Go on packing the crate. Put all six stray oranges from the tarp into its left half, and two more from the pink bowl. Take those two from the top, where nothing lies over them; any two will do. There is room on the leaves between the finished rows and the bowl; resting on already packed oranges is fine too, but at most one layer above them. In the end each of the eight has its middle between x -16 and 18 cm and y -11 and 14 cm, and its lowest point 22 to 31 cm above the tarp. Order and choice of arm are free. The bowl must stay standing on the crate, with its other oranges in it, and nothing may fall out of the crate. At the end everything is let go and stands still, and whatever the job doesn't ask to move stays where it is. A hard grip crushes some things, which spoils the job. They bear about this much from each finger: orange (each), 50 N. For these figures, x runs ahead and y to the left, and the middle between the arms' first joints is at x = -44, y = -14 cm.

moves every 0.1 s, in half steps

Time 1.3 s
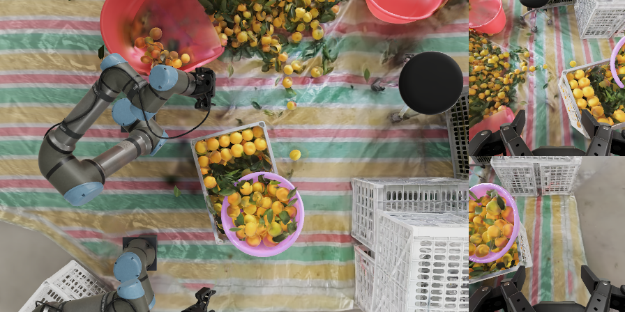C592 R488845097547588498500498400088 L488847291547588497498497400088

L508512503500498500491
L517524507498494502491
L541558515496484504492
L557582521494478506500
L574610526491466507500
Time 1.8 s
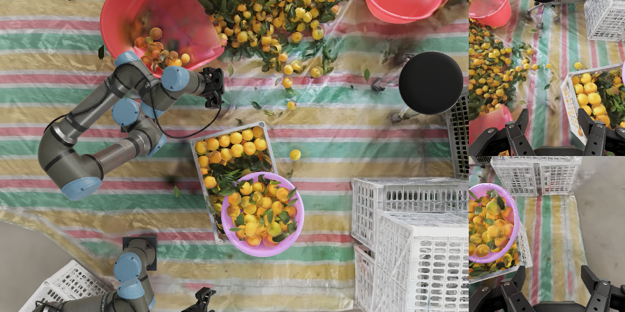C592 R488845097547588498500498400088 L496859295545589499509494401079

L582620531491460509500
L588628533489450511500
L588628533487448511500
L586626533485442511500
L586628533485440513500
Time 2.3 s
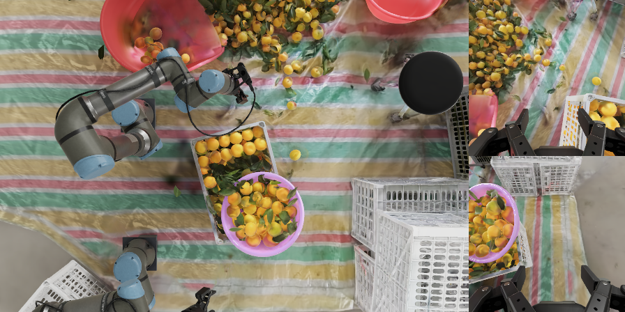C592 R488845097547588498500498400088 L515888302536593507549488413079

L586628531485436513500
L588626533485436513500
L588624531485436513500
L588626533485436515500
L588626531485436515500
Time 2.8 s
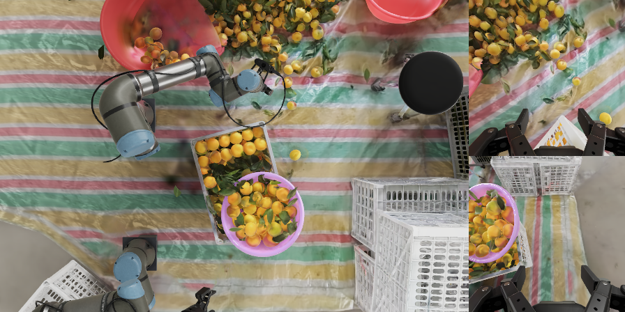C592 R488845097547588498500498400088 L535917310521597510586487451079

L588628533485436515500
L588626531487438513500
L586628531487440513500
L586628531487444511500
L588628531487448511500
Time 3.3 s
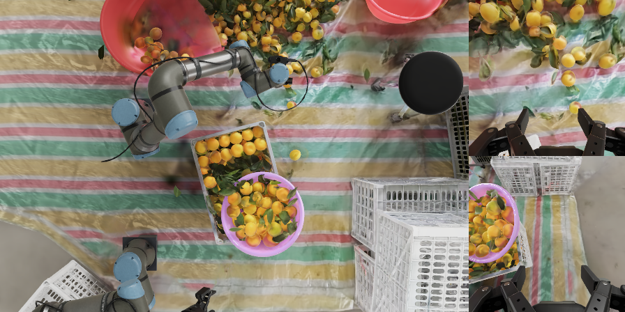C592 R488845097547588498500498400088 L555946317506600506600494498079

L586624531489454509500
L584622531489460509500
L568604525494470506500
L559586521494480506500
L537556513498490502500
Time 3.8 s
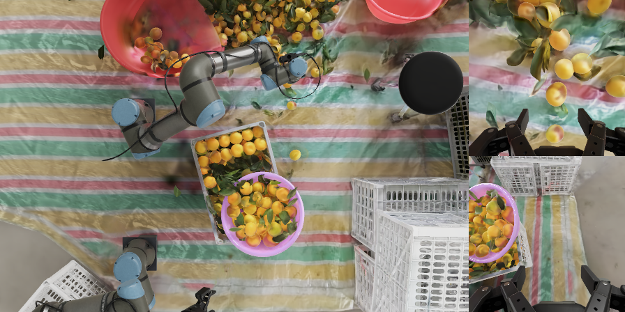C592 R488845097547588498500498400088 L572970323500600500597500523079

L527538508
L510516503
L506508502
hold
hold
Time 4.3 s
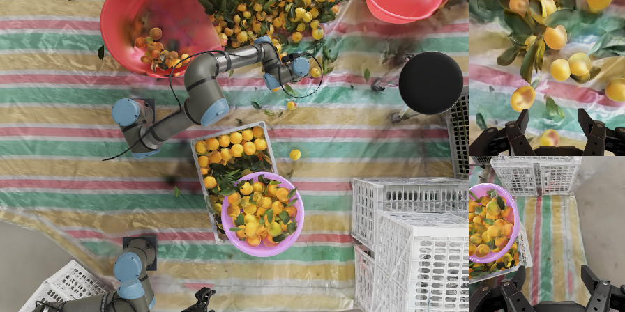C592 R488845097547588498500498400088 L574973324500600500597500524079

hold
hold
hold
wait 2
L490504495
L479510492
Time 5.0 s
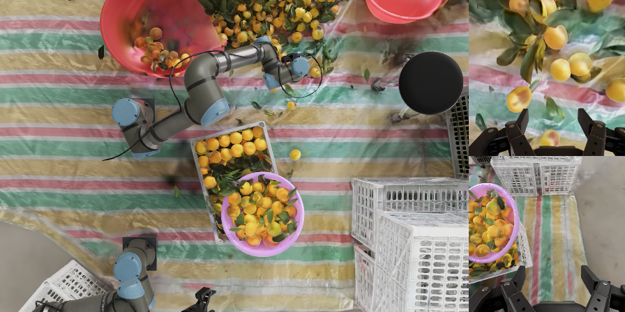C592 R488845097547588498500498400088 L573974324500600500597500524079

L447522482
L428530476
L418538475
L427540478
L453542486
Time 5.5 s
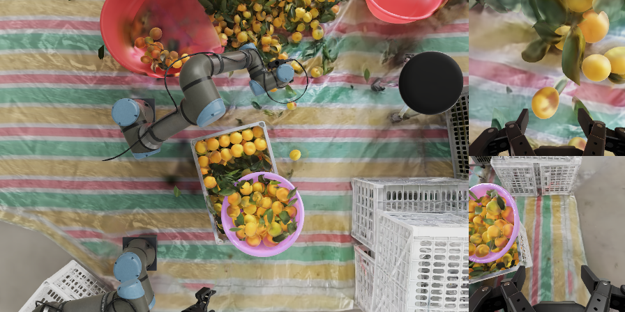C592 R488845097547588498500498400088 L558983319500600500597500524079

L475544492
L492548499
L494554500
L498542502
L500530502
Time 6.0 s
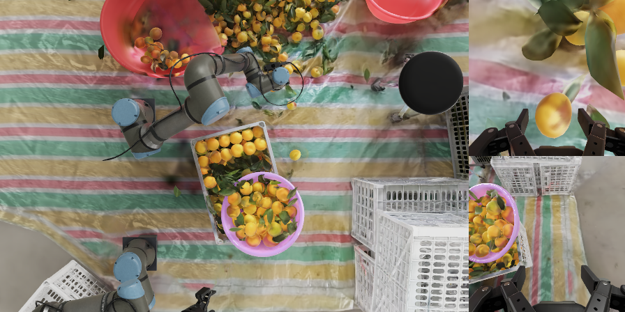C592 R488845097547588498500498400088 L556993318500600500597500524079

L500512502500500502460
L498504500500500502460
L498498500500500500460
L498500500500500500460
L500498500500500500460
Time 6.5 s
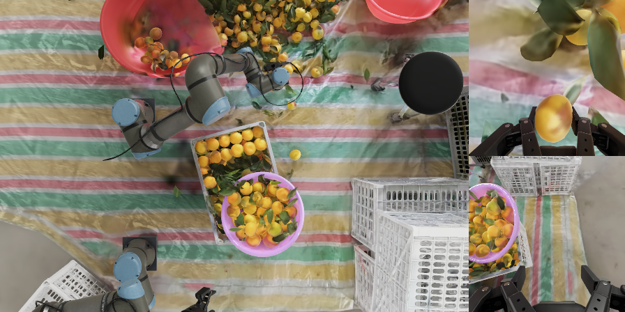C592 R488845097547588498500498400088 L556994318500600500597500524052

L500498500500500500460
L500500500500500500460
L500500500500500500460
hold
hold
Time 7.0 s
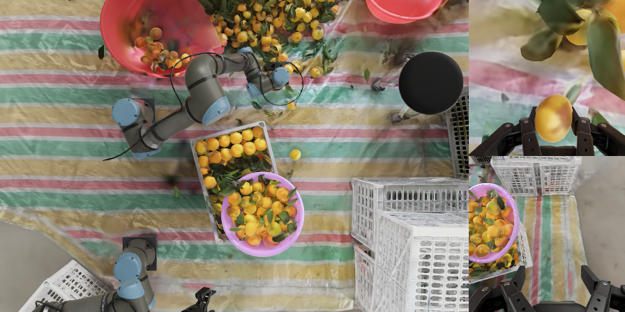C592 R488845097547588498500498400088 L556994318499600500597500524052

hold
R511504511500498502500 L500484500
R522508522500496504500 L500468500
R552520552497490508500 L496428494
R574528574497484514500 L495400488
R599538598494474522500 L483368467
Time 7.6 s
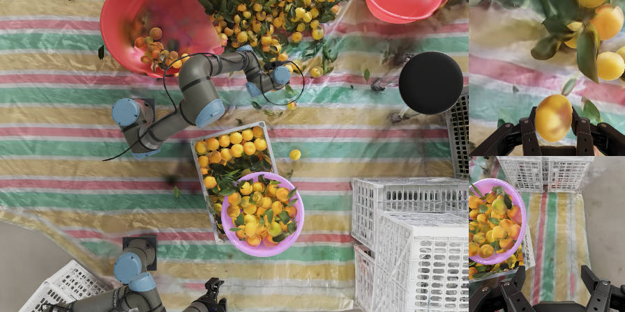C592 R498850107541591500508497400088 L555981316499600500597501524052

R606542605494468528500 L474358452498500498490
R610546611492462529500 L465354437
R608546611491460531500 L463356433496500498490
R608544611491460531500 L462358429
R610544611491462533500 L460358427496500500490
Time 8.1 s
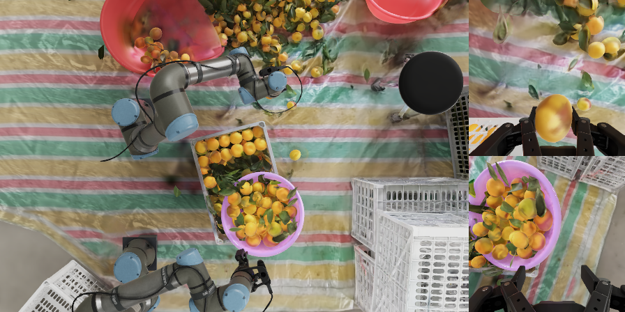C592 R523859132517598503538496407088 L546948302500600498597500524052

R608544609492466529500 L460362427496500500490
R606544607492468527500 L458362424494500498490
R589538589494476520500 L454368420
R576532576497484514500 L449372412496500498490
R550522550500494506500 L442388399496500500490
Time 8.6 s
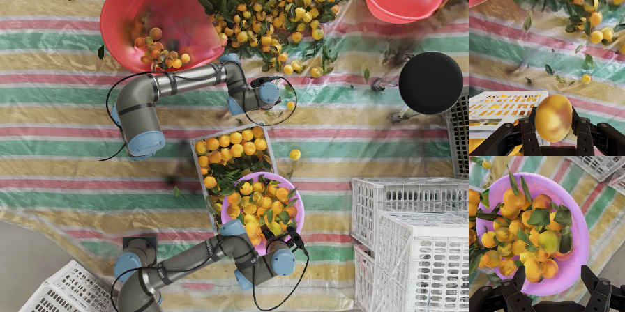C592 R544868153500600500556500417088 L536918284501600495597500524052

R535516535 L437400389494500500490
R513508513 L429426378
R506502506 L426444370496500498490
L421474363496498498490
L419490361
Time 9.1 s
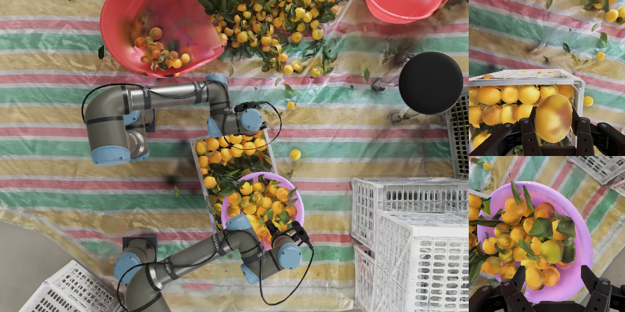C592 R547869156500600500556500417088 L519904255502600491597500525052

L419516361496500500490
L421528363
L424538368496500498490
L426538372
L436534391
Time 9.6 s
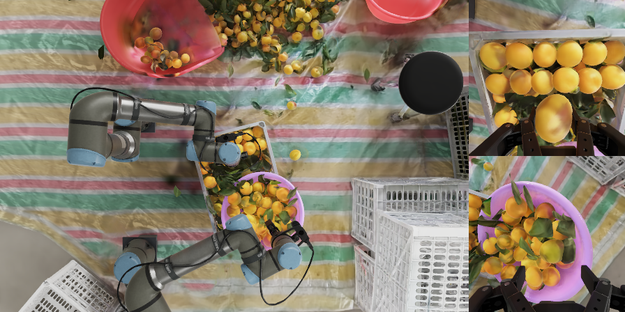C592 R547869156500600500556500417088 L501911224503599489597500525052

L445530407498500500490
L465518439
L475514458
L491506483
L496504494
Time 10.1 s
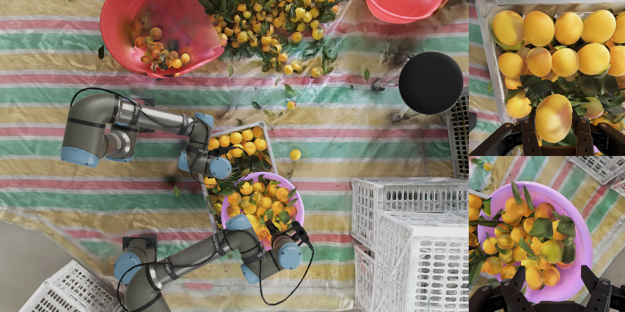C592 R547869156500600500556500417088 L495915213503599489597500525052

hold
hold
R502516500 L500514498
R504530498 L502526498
R506564496 L502556494
R506586494 L503576492
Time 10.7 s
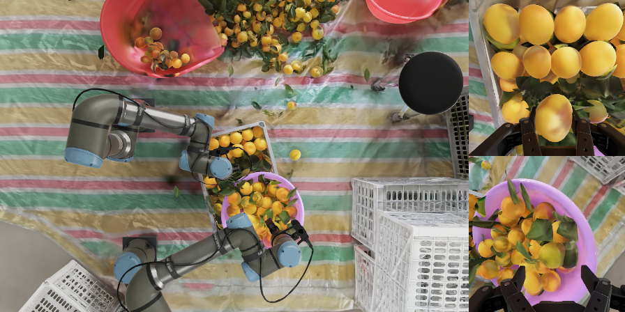C592 R547876156500600500556500417088 L495921212503599488597500525052

R504590494 L501578490
R502574496 L501562492
R500550498 L500540494
R500534498 L500530496
R500516498500498500460 L498516498500502502514
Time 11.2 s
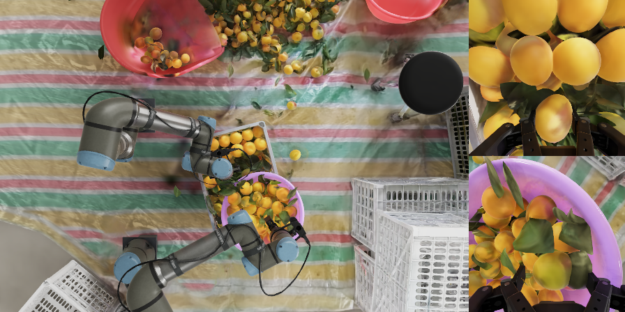C592 R548889155500600500556500417087 L496933211503599488597500525052

R500506498500498500460 L498510500500502502510
R500500498500500500460 L498502500500500500510
R500500498500500500460 L502500500500500500505
R500500498500500500460
R500500498500500500460
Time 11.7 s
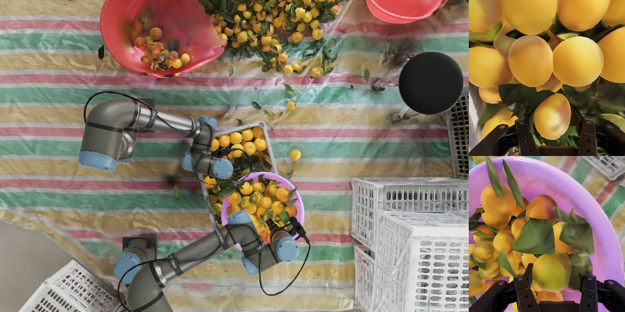C592 R548890155500600500557500418065 L495934211502599489597501524062

R500500498500500500460
hold
hold
hold
hold
R500486500 L500484502
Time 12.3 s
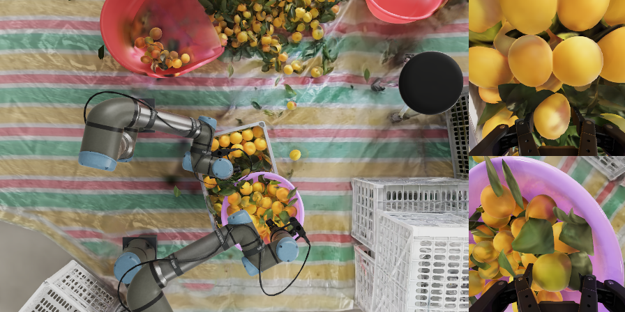C592 R548890155500600500557500418065 L495933211502599488597501524062

R500470500 L498470504
R496436506 L503440510
R493414509 L505424514
R465422541500504498490 L528420550500504498513
R440446570500508498490 L548430582500508498513
